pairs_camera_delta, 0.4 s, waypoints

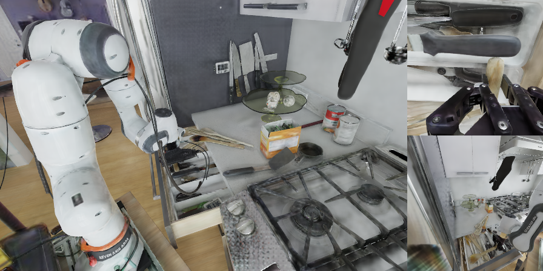R -139 150 994, 3 69 72, -94 26 -21, 24. Camera 590, -10 -82 -57

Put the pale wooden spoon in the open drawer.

position x=-2 y=-1 z=+5 rotation rx=+0.0 ry=+0.2 rz=+0.4 grip=+13
